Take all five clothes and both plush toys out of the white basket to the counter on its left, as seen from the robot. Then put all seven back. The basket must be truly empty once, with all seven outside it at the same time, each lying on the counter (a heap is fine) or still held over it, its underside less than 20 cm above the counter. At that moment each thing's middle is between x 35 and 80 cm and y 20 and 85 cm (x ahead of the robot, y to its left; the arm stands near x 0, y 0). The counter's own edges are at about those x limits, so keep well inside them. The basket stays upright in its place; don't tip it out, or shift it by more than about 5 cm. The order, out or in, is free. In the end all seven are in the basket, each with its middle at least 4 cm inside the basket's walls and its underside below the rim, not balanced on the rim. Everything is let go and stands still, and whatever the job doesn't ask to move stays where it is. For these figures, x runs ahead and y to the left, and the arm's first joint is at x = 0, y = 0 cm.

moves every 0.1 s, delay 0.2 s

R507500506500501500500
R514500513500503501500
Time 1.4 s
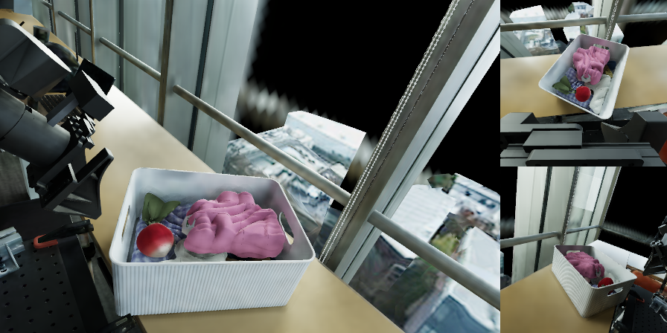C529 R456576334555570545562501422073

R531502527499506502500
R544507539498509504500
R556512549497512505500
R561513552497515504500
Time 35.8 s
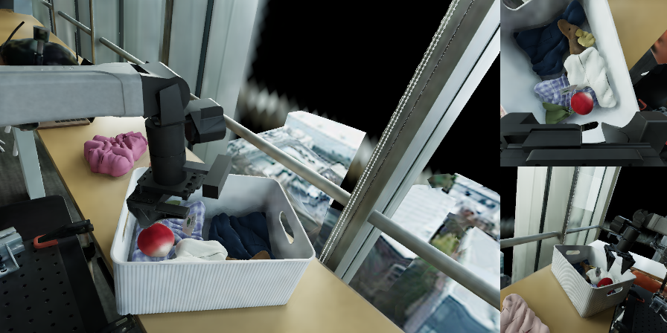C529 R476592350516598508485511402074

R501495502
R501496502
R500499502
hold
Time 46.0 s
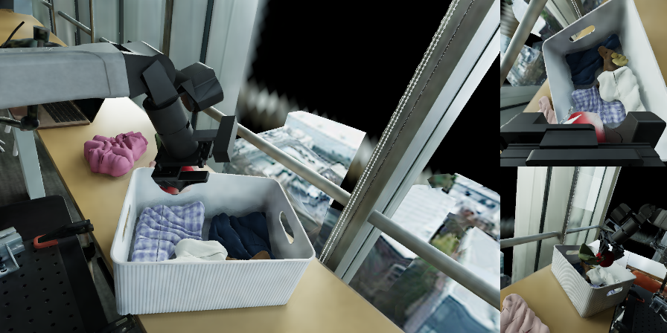C529 R479582372535587534503535406057

R433467557510479493490
R435477558510479494490
R438482561511479494490
R443495558510481495490
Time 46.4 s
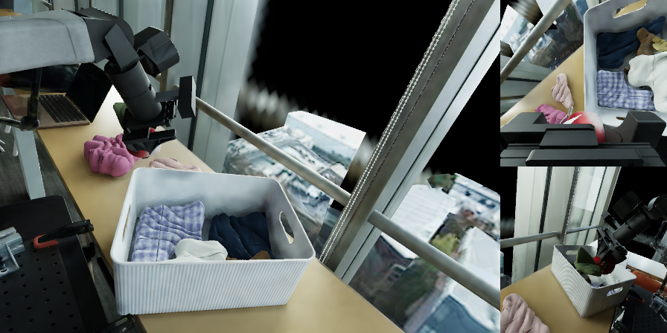C529 R454576389529585545526538411057

R448507556508482497490
R464535544499487501490
R476563532490491504490
R490587518483495507490
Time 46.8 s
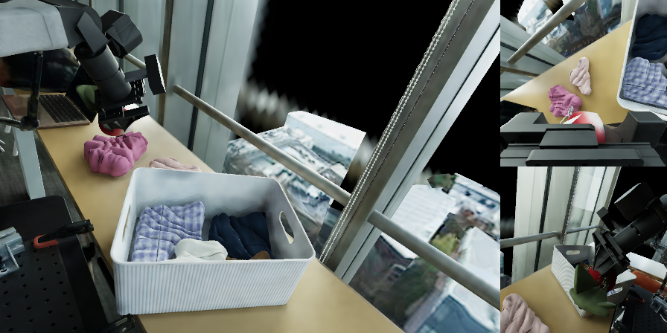C529 R434576404520581554544542421057

R497592506480497508490
R500586501482498506490
R500583499483499506490
R501574502488499504490
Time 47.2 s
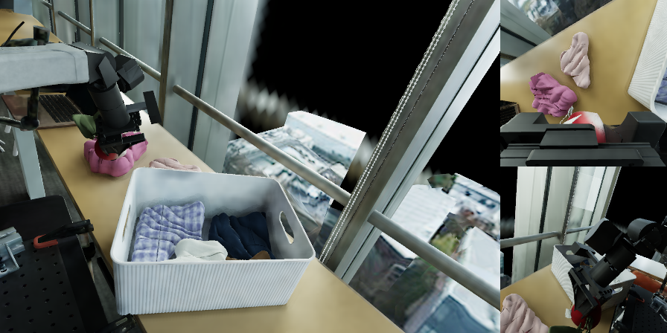C529 R431603407512592537545528416057

R502568504492499502490
R503549507
R505535511
R507521513504500498518
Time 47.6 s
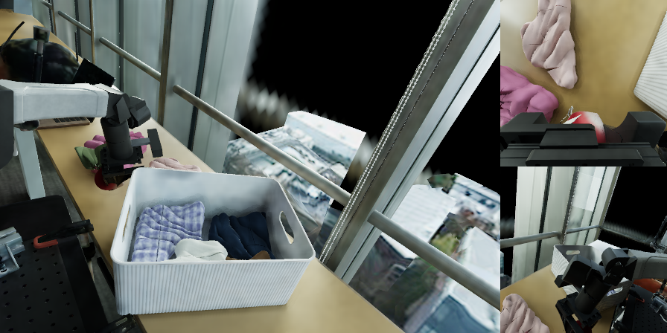C529 R430624405506597523545518412057

R507515512504500498518
R505514509503500499517
R503514507
R502514505
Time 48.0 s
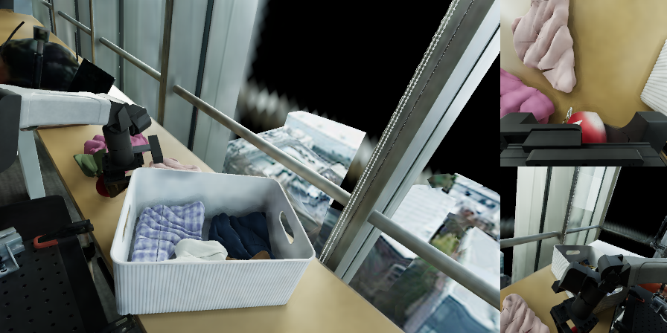C529 R431626407507596526545520413075

R501514504
R501514502
R500510501
R500504501
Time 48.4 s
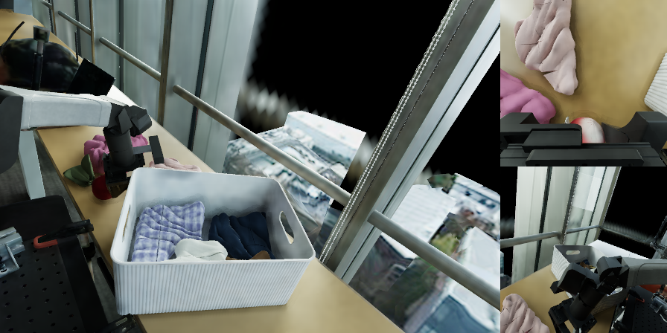C529 R431629408508596527545521413074

hold
R501497501
R500497501
R500497500
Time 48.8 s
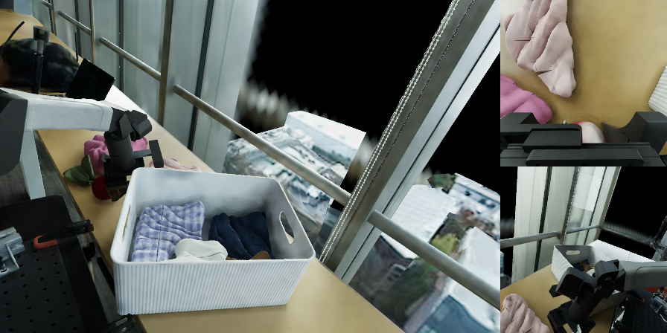C529 R432631408507596526545520413074

R500497500
R500497500
R499497500
R499497500
R500497500
R500498500
R500498500
R500498500
R500498500
R500498500
R500498500
R500498500
R500498500
R500498500
R500489501
R499481501
R499459503504500498500
R498443504508500497500
R500424500512499494500
R503403500517498492500
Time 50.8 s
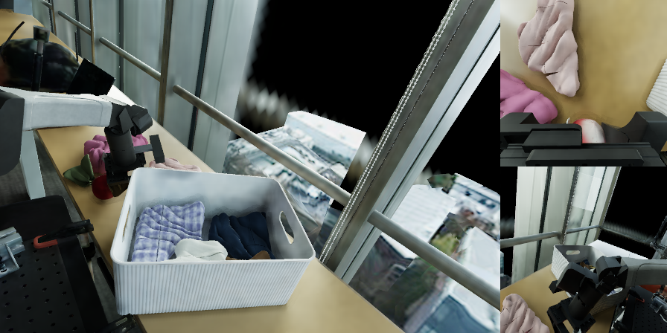C529 R432626410508595529546522414074

R509391498520497488500
R513393494520496486500
R522412483515498486500
R533428475511500486500
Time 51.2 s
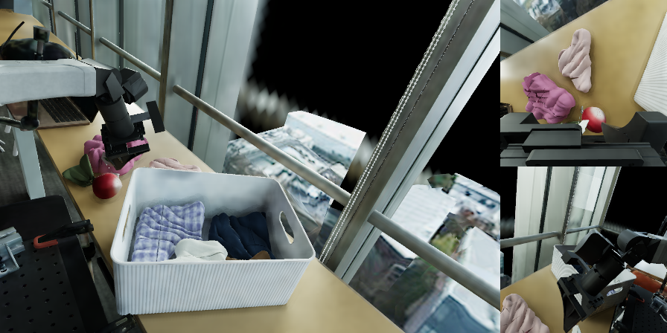C529 R433600411514588545550533420074

R550452458503505488500
R560468445496508489500
R564483435491511492500
R562493428487512494500
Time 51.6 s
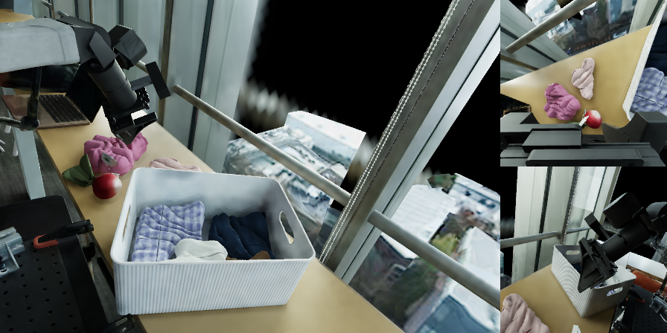C529 R445578403525579556554536424074

R560495426486513494500
R558493425487513493500
R558494426488512493500
R558495428489512493500
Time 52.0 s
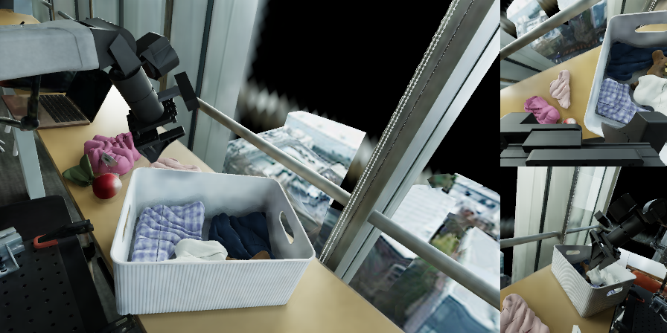C529 R464579386533583544545528415074

R555509433487511495500
R551523438485509497500
R541535453485506500500
R534546464484504503500
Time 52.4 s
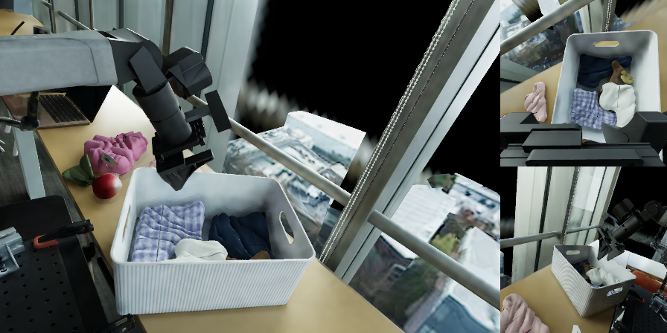C529 R486580363543585531533517407074

R524547477486502505500
R518539483489502504500
R511520489493501501500
R508506491495502498500
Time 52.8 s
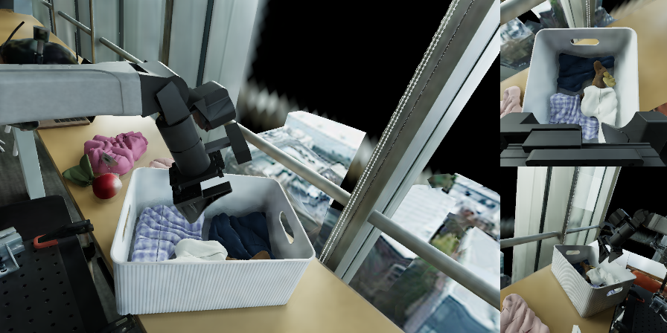C529 R493593356539590521531509405074

R508503492496502498500
R507503492496502498500
R507503493496502498500
R507503493496502498500
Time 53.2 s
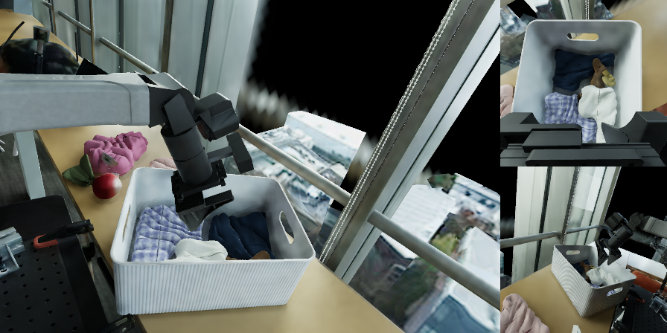C529 R494593355539590520531507405074

R506503494497502499500
R505503496
R503502498
R501502499
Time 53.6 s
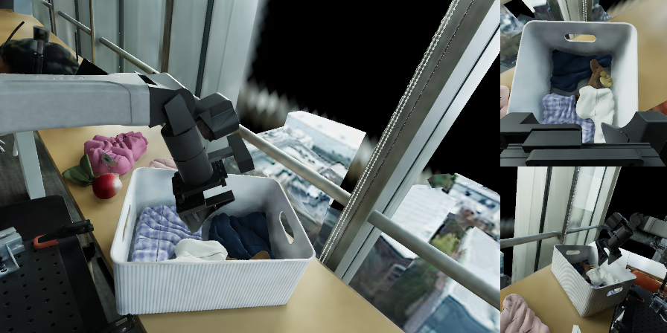C529 R495593354541590517530505405074

R499501499
R498501500
R497501499
R497501500
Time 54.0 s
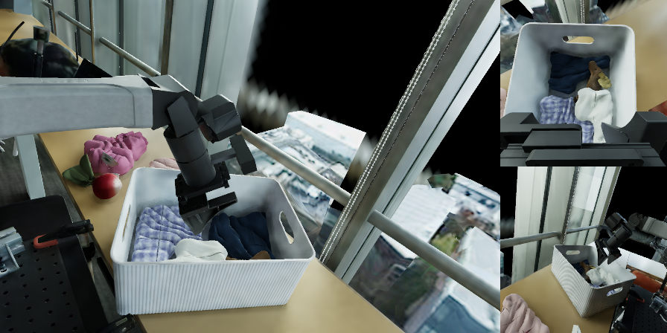C529 R496594354542589517530504405074

R498500500
hold
hold
hold
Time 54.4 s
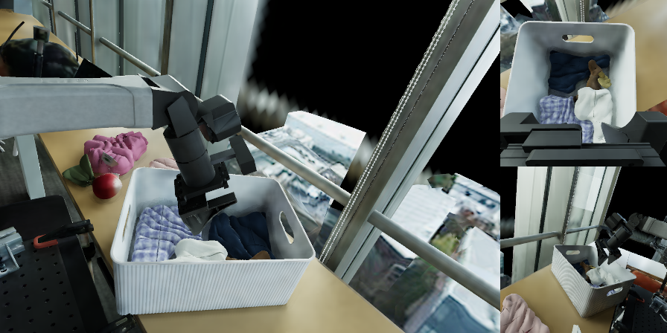C529 R496594353541590516530504405074

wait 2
R502509501500500501500
R503518501499500503500
R506536501497500505500
R508552502495500508500
R509556502496500508500
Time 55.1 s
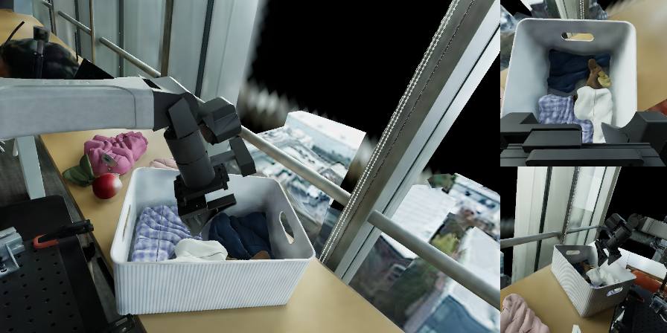C529 R495596353539591515530503405074

R509552503497500506500
R509540504
R510533505
R508530505
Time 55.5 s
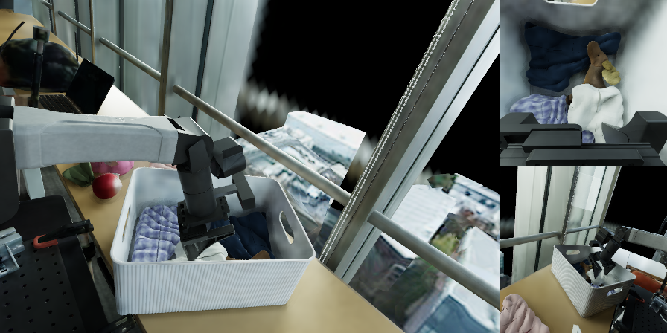C529 R496614353530595508529499404074

R506525504
R503519501
R502517499
R500515499500500501460
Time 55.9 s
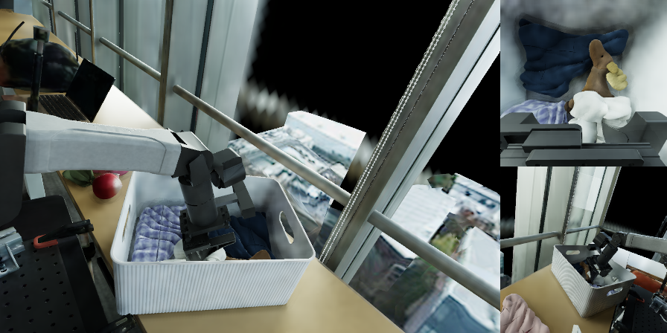C529 R498619354532594510529500404074

R499514498500500501460
R499513499500500501460
R500512499500500501460
R500510500500500500460
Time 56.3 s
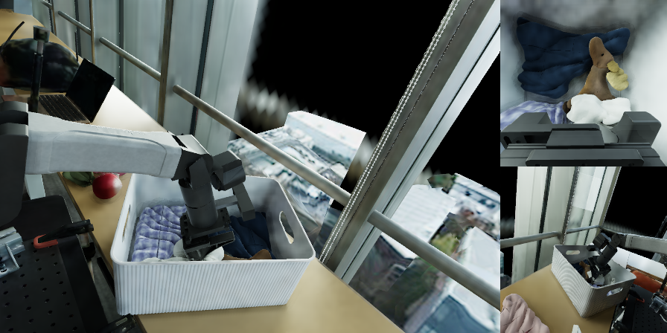C529 R498620354532594510529500404050

R500510499500500500460
R500509499
R500507499
R499507499
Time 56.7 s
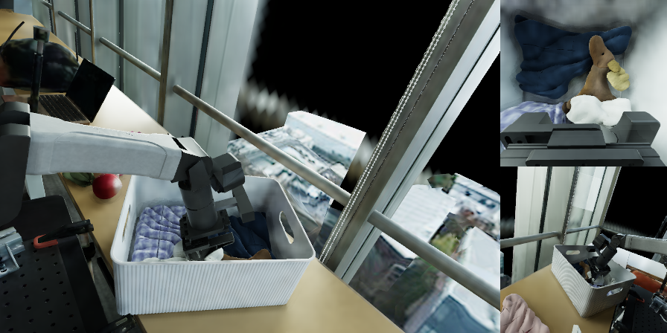C529 R498621354532594510529500404049

R499507499
R499507499
R499507499
R499507499
